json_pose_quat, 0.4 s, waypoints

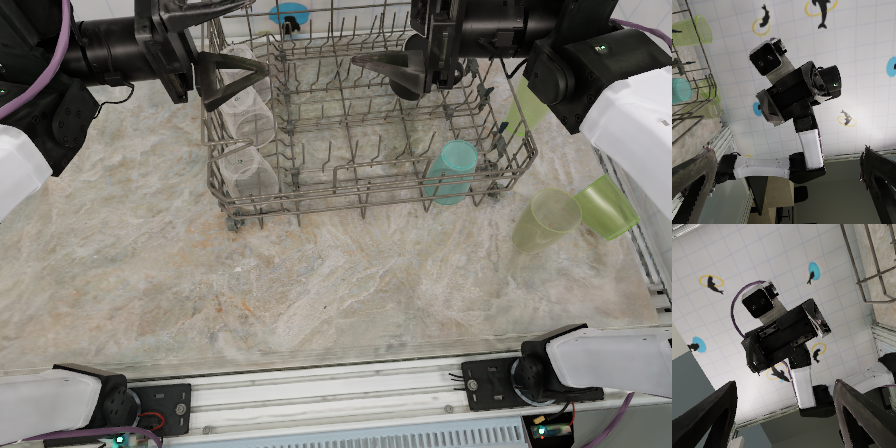R 308 -61 391, 15 99 -7, -37 -1 -93, 62. L 301 51 391, 7 -100 0, -16 -1 99, 95. Camera -48 -4 686, 44 -4 -90, -8 -100 0
{"right": {"position": [0.308, -0.061, 0.391], "rotation": [0.679, -0.705, 0.190, 0.076], "gripper": 0.062}, "left": {"position": [0.301, 0.051, 0.391], "rotation": [0.704, 0.705, -0.030, 0.081], "gripper": 0.095}}

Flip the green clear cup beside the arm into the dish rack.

{"right": {"position": [0.298, -0.092, 0.328], "rotation": [0.551, -0.821, 0.147, -0.035], "gripper": 0.096}}
